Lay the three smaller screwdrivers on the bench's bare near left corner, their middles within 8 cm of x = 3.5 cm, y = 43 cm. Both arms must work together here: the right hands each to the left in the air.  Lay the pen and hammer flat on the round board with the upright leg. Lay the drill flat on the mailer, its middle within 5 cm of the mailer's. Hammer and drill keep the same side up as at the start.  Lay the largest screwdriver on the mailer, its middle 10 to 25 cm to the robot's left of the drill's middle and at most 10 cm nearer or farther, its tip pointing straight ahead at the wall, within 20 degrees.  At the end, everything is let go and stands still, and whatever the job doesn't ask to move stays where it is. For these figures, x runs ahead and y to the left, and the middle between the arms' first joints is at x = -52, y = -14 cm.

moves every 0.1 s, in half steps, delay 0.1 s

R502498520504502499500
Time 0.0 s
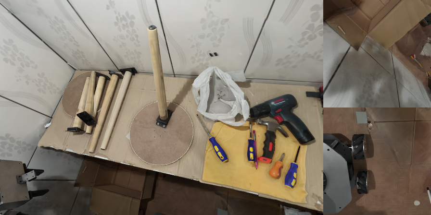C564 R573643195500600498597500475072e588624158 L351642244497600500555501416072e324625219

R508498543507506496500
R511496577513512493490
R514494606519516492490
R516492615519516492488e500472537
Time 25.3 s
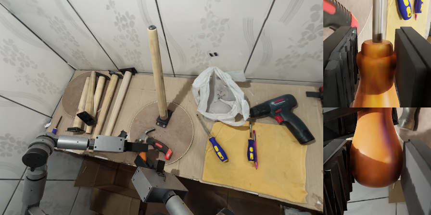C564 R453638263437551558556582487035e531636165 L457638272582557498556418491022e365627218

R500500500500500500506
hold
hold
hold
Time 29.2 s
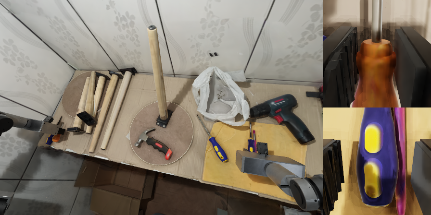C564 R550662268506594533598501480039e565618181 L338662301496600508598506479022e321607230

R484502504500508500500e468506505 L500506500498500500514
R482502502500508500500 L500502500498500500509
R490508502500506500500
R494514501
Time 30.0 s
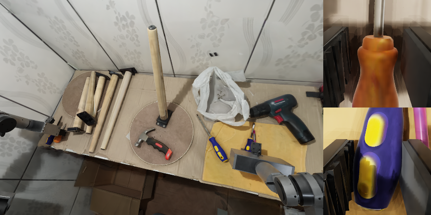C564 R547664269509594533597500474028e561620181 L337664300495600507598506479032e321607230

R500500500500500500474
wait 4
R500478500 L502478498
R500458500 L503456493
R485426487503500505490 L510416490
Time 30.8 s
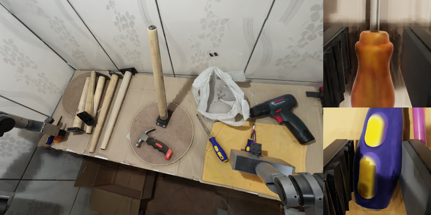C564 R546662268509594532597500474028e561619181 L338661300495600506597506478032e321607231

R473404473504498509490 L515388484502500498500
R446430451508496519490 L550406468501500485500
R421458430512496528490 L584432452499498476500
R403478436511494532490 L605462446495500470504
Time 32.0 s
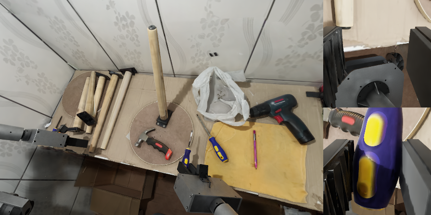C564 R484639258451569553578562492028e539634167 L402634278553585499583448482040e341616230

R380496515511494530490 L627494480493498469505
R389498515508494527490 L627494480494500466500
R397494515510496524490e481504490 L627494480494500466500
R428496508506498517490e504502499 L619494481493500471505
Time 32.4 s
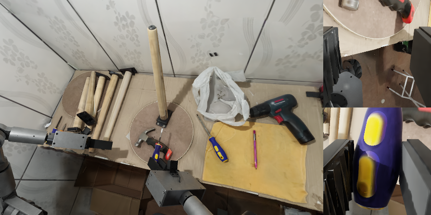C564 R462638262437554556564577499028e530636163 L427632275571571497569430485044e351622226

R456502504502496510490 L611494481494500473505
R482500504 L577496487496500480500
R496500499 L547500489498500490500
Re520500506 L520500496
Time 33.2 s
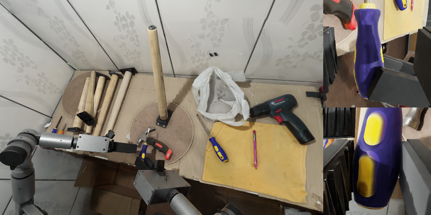C564 R453638262432548555559581502028e531636164 L448631271582556495556418488049e361626220

hold
hold
hold
hold
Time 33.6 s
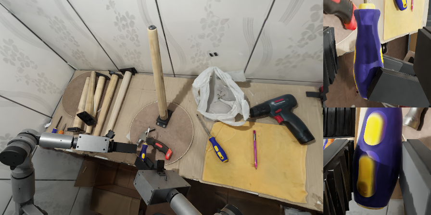C564 R453638262432548555559581502028e532636164 L448631271582556495556418488049e362626220

hold
L510508500
L519518502
L527528500498498500500
L535534500
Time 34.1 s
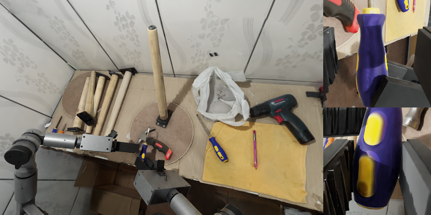C564 R453638262432548555559581502028e532636164 L450634272582557495556418489049e362627220

L528528498
L518516498
L508508500500500500460e491498504
L502502500500500500460e487498505
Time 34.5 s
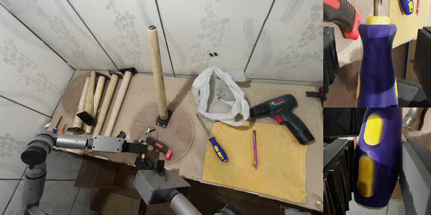C564 R453638262432548556559581502028e532636164 L456639271582557495556418489024e364627218

L497502503500500502476
L500500500500500500480
L500500500500500500480
L498500500500500500480
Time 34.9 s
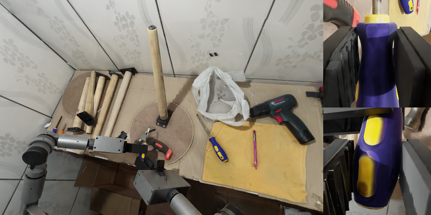C564 R453638262432548556559581502028e532636164 L456639271582557495556418489022e363627219

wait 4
R500500500500502500514
R500500500500500500513
R500500500500500500506
hold
hold
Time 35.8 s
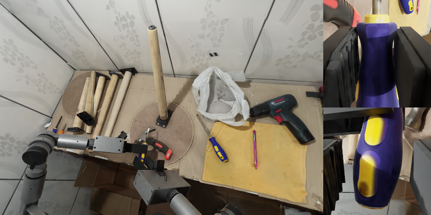C564 R453638262432548556559581502041e532636164 L456639271582557495556418489022e363627219

hold
R516488488 L484490502
R531478475 L466478502
R570480472500502492500 L428472506500500510490
R606484472498502482500e574500508 L398470511502500518490
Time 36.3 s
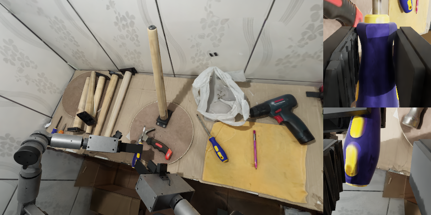C564 R460634257433550556561579502041e537637164 L447636271580560494559420489022e359626221

R623502493496504474500e579486523 L389472515505500521490
R631518509494504466500 L385476516505500523490
R632520513494504464494 L383478516506500525490
R630520514494506464494 L385478516506500525490
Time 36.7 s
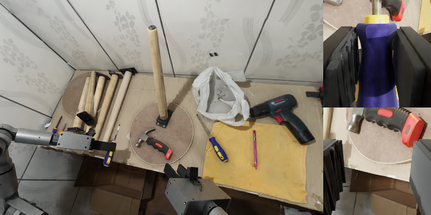C564 R488637257448566554577564496037e552634168 L422631274568573496572432487022e348620227

R628520512494506462500 L385480516504502528490
R630520512494504462500 L381480519506502527490
R630520514496504464495 L382482521506500527490
R630520512494504464495 L384486520504500528490
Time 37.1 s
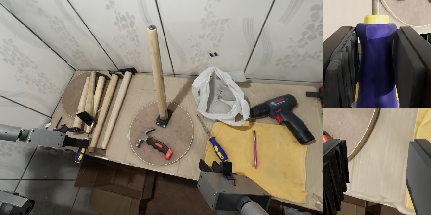C564 R516642259470580552592539491033e564627172 L396627277551586498585450483021e337612232

R630526512494506462500 L384490522506500525490
R630530512494506462500 L381494525506500525490
R617538509494504466495 L385512528504500528490
R602542508495504468495 L390528531505500530490
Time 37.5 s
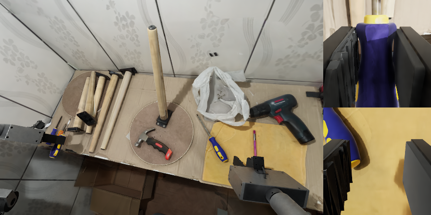C564 R543649261495587549598512487030e574623173 L371627283533595501593468481021e328605234

R571536505495502479500e511500493 L398554531505502532490
R542524503497502488500 L411572530505502532490
R518512500499502494500 L428584526502500528490
R504502499 L448586522501500524490
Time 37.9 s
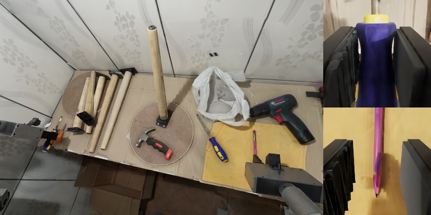C564 R554654262506588546599501485029e577622171 L353640290511599505597490479021e321604232

L464564514502500518490
L481538506500500510490
L490518502
L498504500
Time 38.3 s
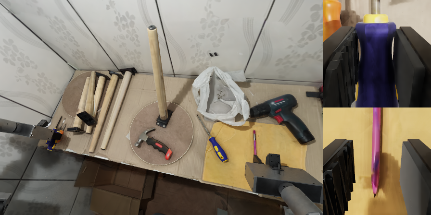C564 R554654262506588546599501485029e577622171 L347650292502600506598499479021e319607230

hold
hold
R501508514 L502514508
R502516528500504500500 L503528514
R503528522 L503544514
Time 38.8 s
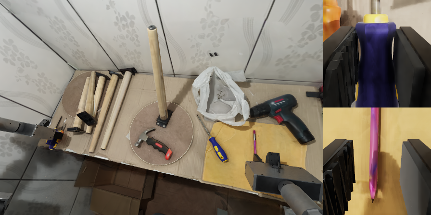C564 R555656264507589546599500484029e576622172 L347652293502600506598499479021e320607230

R501538512500504500500 L503556514
R501534504 L501544506
R500528500 L500530498
R500520500 L500520498
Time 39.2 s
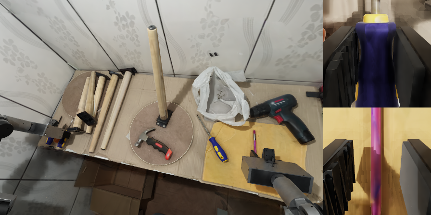C564 R555663267508588546598500482029e574623172 L348662296502600506598499479021e322610229

R500514498 L500514500
R500506498 L500506500500500500514
L500502500500500500509
hold
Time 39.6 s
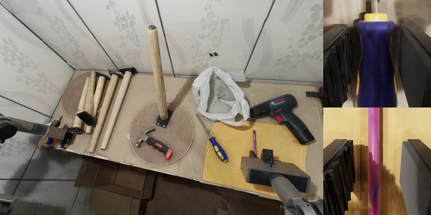C564 R555664267508588546598500482029e574624171 L348664296502600506598499479033e322610229

hold
hold
hold
hold
R500500500500500500472
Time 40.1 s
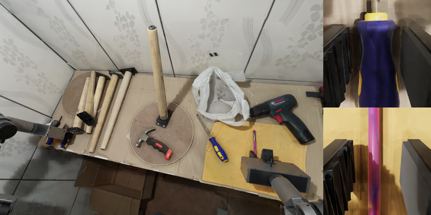C564 R555664267508588546598500482029e574624171 L348664296502600506598499479031e322610229

R500500500500500500472
hold
hold
hold
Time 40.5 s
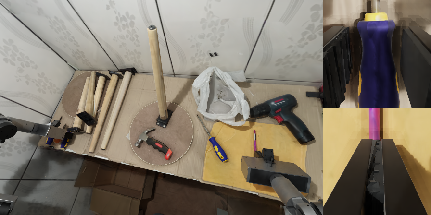C564 R555664267509588547598500482000e574624171 L348664296502600506598499479031e322610229

hold
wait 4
R500500500500500500522 L500476498
R500500500500500500522 L499454494
R500502500500500500507 L493418489
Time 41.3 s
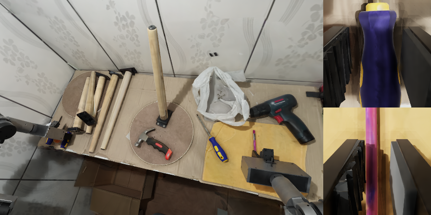C564 R555664267509588547598500482023e574624171 L347660294501600505598500478031e321608230

L494380491
R500504500 L488380490506500499514
R498506500 L481388490507500496514
R498508500 L482424494506500499509
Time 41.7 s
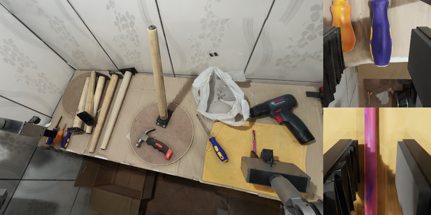C564 R555665267508588546598500482023e574624171 L345635292502600507598499478045e320601233

R498508500 L489458498504500499505
R500504500 L495482497
L498496500
R500502500500498500478
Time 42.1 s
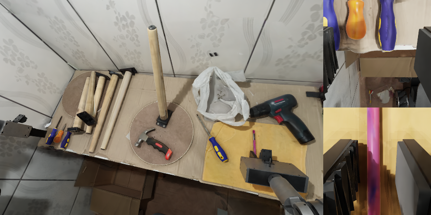C564 R555666267508588546598500482023e574625170 L343630291503600509598499478050e318598234

R500502500500500500478
R500500500500500500495
R500500500500500500495
R500500500498500500495
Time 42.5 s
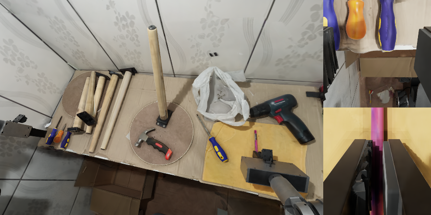C564 R555666267509588547598500482007e574625170 L343630291503600509598499478050e318598234

hold
hold
hold
hold
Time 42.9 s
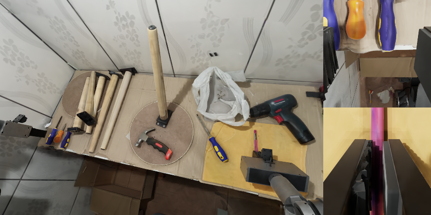C564 R555666267508588546598500482007e574624171 L343630291503600509598499478050e318598234

R500480500
R500458500
R485422499
R472390496502500502495
R428418492504498507495
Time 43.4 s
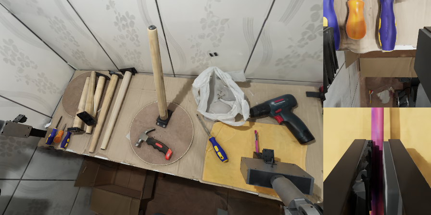C564 R551652265508589545599500483007e571621175 L343630291503600509598499478050e318598234

R394454483502498510495
R378478485502496510495
R375490489502496510495
R376494503502496510495e414508517
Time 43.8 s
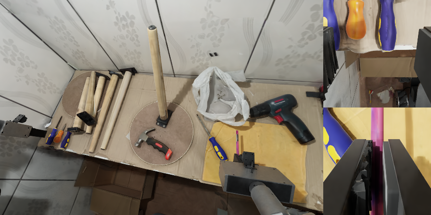C564 R527645262500588547598508484007e560619181 L343630291503600509598499478050e318598234

R374496516502496510495e407502517
R376500534501496512495
R384500551502496510496
R400508568500496508495
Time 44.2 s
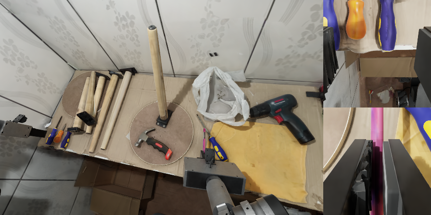C564 R502646270493587548598516487007e543617185 L343630291503600509598499478050e318598234

R410512584500496510495
R434538562501498506495e425476505
R446560535501498504495
R471568515
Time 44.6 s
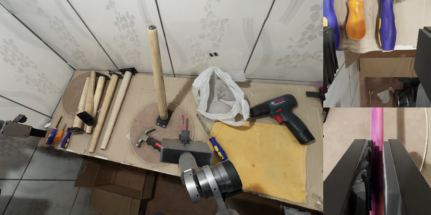C564 R487654284488586549597520489007e530612187 L343630291503600509598499478050e318598234

R482560500
R492538500
R496522499
R498508500
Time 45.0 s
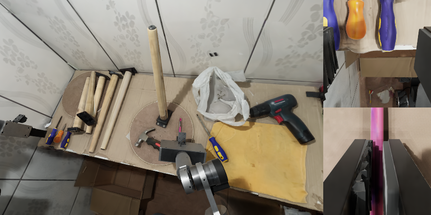C564 R485662284487587548597521488007e526614186 L343630291503600509598499478050e318598234

hold
R500500500500500500514
R500500500500500500510
hold
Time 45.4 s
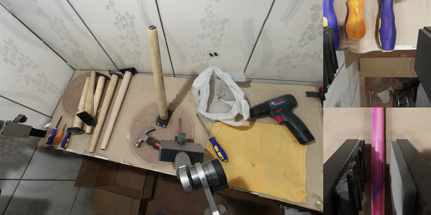C564 R484663284487587548597521489018e526614186 L343630291503600509598499478050e318598234

hold
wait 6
R504484499
R506468499
R518438498500498500500
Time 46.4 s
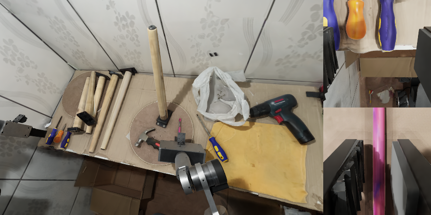C564 R484661283487587548597521489017e525614186 L343630291503600509598499478050e318598234

R530416497500496498500
R559432491501480494510
R581460476497466488510e559510505
R601486477498462484514e579514505
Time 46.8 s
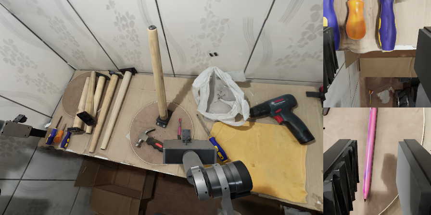C564 R496646280485588545599515504027e529613186 L343630291503600509598499478050e318598234

R609504475498458482511
R597522474498462484512
R589532476498464484510
R562530484497476488505
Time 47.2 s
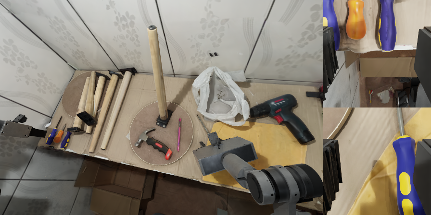C564 R517649275483590539594503535047e544616186 L343630291503600509598499478050e318598234

R535522490497486495500
R516510496499494496500
R504502499
hold
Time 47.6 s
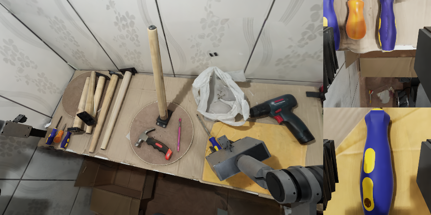C564 R522652274484591538592500540050e548617185 L343630291503600509598499478050e318598234

hold
hold
R502516500
R502532498
R501544496
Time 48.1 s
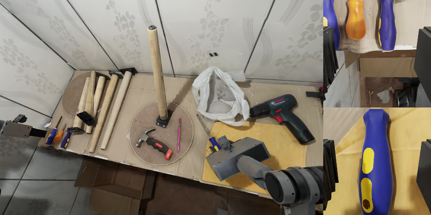C564 R522655274484591538592500539050e548618184 L343630291503600509598499478050e318598234

R502546498
R502538498
R500530498
R500522498
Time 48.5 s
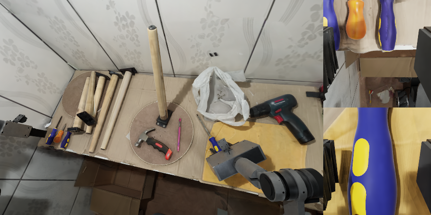C564 R522663274484591538592500539050e549621181 L343630291503600509598499478050e318598234

R500514498
R500506500500498500460
R500502500500498500460
R500500500500500500470
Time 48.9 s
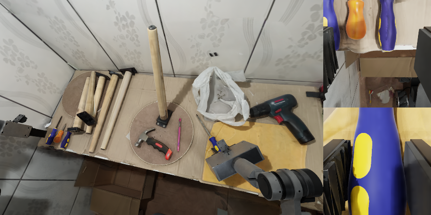C564 R522665274484591537592500540031e549622181 L343630291503600509598499478050e318598234

R500500500500500500471
R500500500500500500471
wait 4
R500484498
R500468498
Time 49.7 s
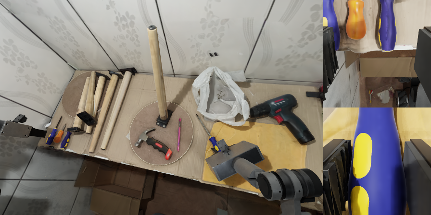C564 R522665273484591537592500540031e549623180 L343630291503600509598499478050e318598234

R486466456500504500490
R472468412500510502490
R477486423502534500490
R483498444500556500490
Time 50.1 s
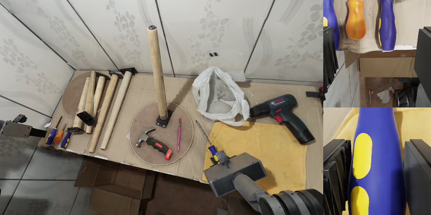C564 R519658260489591539596500527031e546627176 L343630291503600509598499478050e318598234

R485502460500560500490
R490504474500560500490
R492520483500546500490
R495540489500530500490
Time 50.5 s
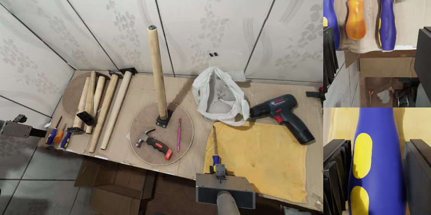C564 R517659254505592540599500488031e539631172 L343630291503600509598499478050e318598234

R496532493500514500490
R497522497
R500510500500500500514
R500502500500500500514e511500502
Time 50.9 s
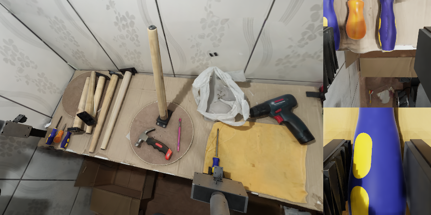C564 R517665253509592539598500478037e536633169 L343630291503600509598499478050e318598234

R500500500500500500507e511498504
hold
hold
hold
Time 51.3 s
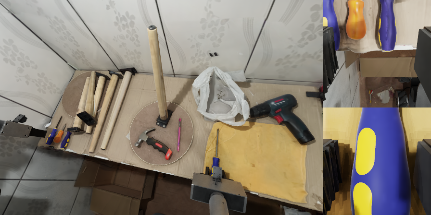C564 R516665253508592539598500479045e537633170 L343630291503600509598499478050e318598234

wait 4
R500480500
R500462500
R512432510504498499500
R524408515506496501500
R558432540513488501504
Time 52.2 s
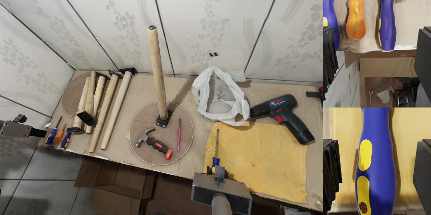C564 R519652254508591541598500480045e540630173 L343630291503600509598499478050e318598234

R589464560519480502500
R606484562519480502506
R606490560518480500505
R608490562518480500506
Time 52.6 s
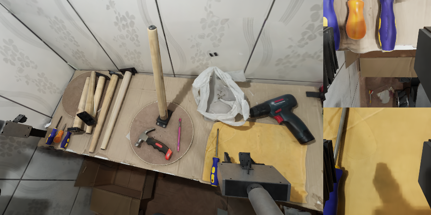C564 R538646268499584555600503497053e553628174 L343630291503600509598499478050e318598234

R606490562519480502505
R606490560519480502506
R607490558518480500505
R605498558519480502506
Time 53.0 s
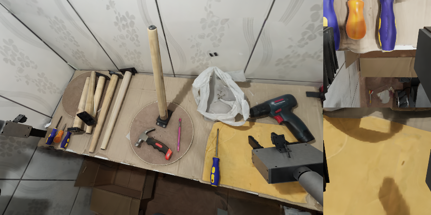C564 R557644280489576564599503512062e566626172 L343630291503600509598499478050e318598234

R603506559519478502505
R596520554519480502505
R585530550517482502500
R557528532511488504500
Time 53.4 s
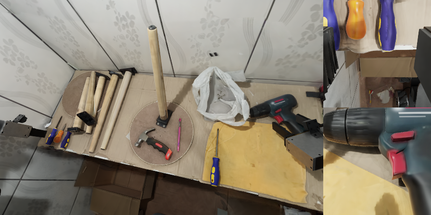C564 R581648294476564573595500531071e576619173 L343630291503600509598499478050e318598234

R533520517507494503500
R514510509
hold
hold
